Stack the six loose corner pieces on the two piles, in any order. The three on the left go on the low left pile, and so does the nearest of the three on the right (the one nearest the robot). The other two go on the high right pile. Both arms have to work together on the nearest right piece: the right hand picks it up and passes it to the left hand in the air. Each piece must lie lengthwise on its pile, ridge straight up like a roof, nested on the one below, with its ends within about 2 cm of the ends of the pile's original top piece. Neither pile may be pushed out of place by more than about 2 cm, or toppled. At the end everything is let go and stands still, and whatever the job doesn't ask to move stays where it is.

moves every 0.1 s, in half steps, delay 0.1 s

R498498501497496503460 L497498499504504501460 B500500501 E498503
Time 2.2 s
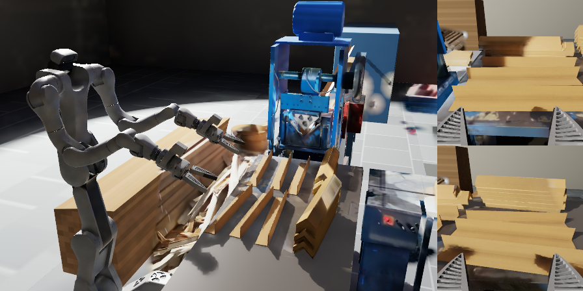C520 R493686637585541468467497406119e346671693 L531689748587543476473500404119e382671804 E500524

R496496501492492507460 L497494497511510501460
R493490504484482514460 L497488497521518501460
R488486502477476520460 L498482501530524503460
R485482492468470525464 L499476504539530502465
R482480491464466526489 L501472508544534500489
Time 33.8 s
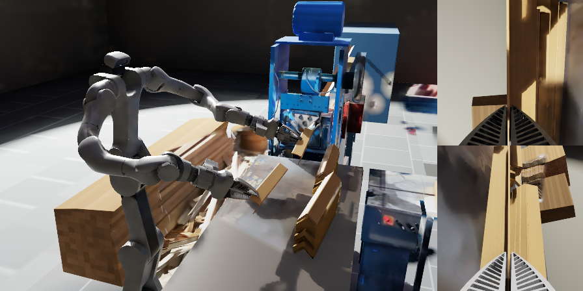C520 R535672585590539520542411482004e391648610 L602666716592523468478597507003e477626812 E500524

R550452497497494484497 L599494455493504481498
R526472502499496492497 L576492463495502485498
R512482504 L557502469496502489498
R504490505 L538508474497502492498
R502494506 L527506480498502494498
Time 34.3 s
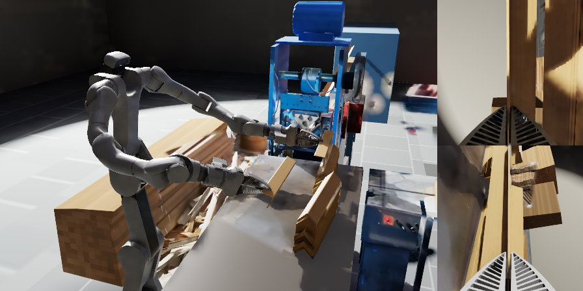C520 R543666583592532522535408485004e404645611 L622666709594508466492600502003e482632795 E500524

R502494506 L512502485
R502494506 L503500490
R501494504 L500498494
R501496502 L498498494
L499500496
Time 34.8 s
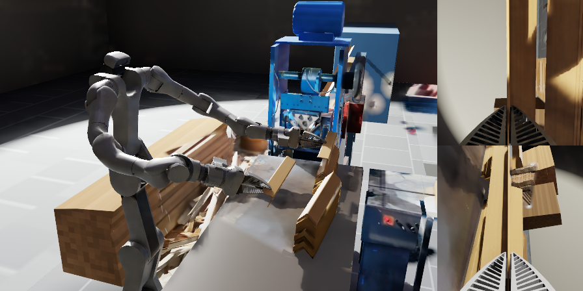C520 R543666583592531523535408485004e404645611 L625667707594506466494600501003e483633791 E500524

hold
hold
hold
hold
L503510501499500498509
L503520503
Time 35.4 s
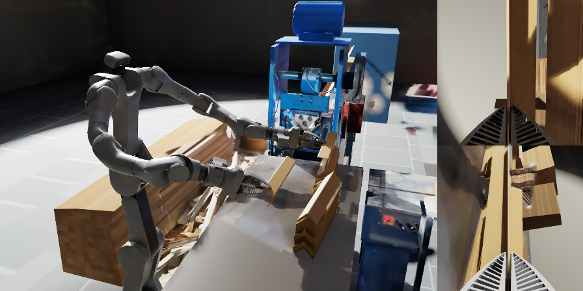C520 R543665584592531523535408485004e404645611 L625667706594505466495600501003e483633791 E500524

L501536504
L501542504499500498500
L497540503
L492534501
L486528503
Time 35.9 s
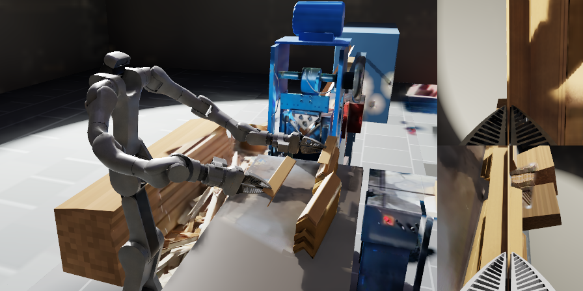C520 R543665584592531523535408485004e404645611 L625673707594503466497600501004e483636788 E500524

L483534506
L484538508499498504500
L488538508502498506509
L490538508503498508500
L490540508503500509500
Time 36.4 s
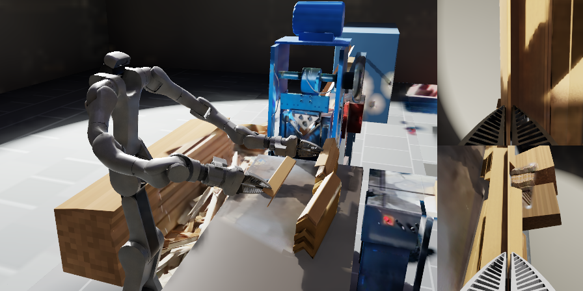C520 R543665584592531523535408485004e404645611 L622678708594503466497600501007e482638788 E500524

L492540507503500509509
L494540506501498510500
L494534506501498510514
L492530507501498508506
L487514511502500506500
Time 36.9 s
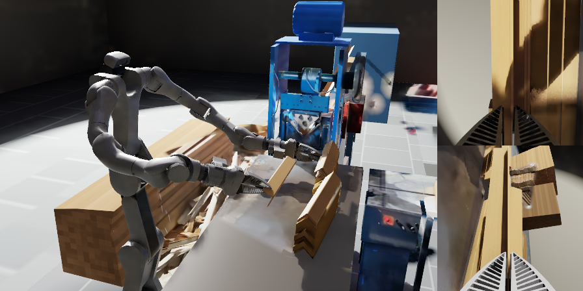C520 R543665584592531523535408485004e404645611 L621684708593509466491600503015e481638789 E500524

L481510513502500506500
L490506514
L497506510
L500504506
L500504506
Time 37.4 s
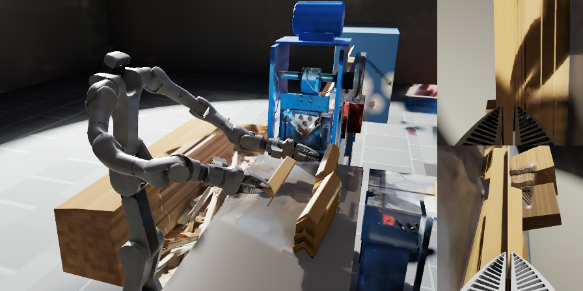C520 R543665584592531523535408485004e404645611 L618685709593511465489599504015e480638792 E500524

L500506506
L502506506
L501504504
hold
hold
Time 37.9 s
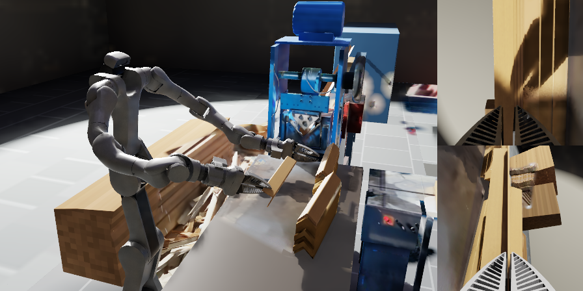C520 R543665584592531523535408485004e404645611 L618686709593512466489599504015e480638793 E500524

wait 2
R506500506 L476490504501498504512
R510502511 L452478508503498508512
R519504519 L417458510505498513507
R526506527500500500497 L395446513508498516500
R528510537 L398438506507500514500
R530510543500498500497 L411438501507498513500
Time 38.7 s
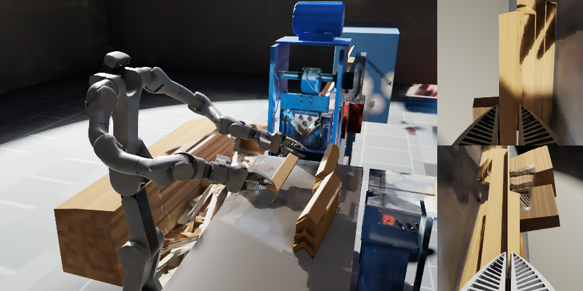C520 R547664589592530524534407485004e405646613 L600679711591525468476597507025e478634805 E500524

R535512564 L436440482506498511500
R544510582 L456438465503500508500
R550508606500500500497 L464434447502500506500
R553512621503498501497 L462436435502500506500
R557512633 L467436431501500504500e531480445
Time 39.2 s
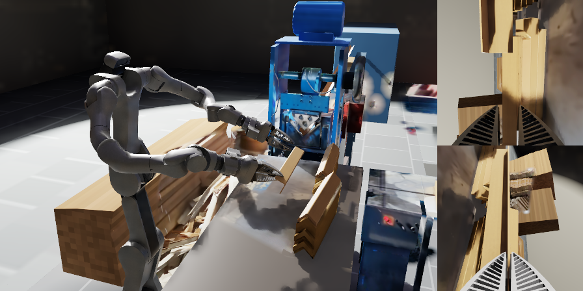C520 R558664609592529525533407485004e406652618 L585669705588537471465593511025e481626805 E500524

R560510636 L470438432501500502500e528482441
R557506633 L475460445
R556504629500498500497 L486466460500502500500
R550498614 L495478480
R544494597 L502484493
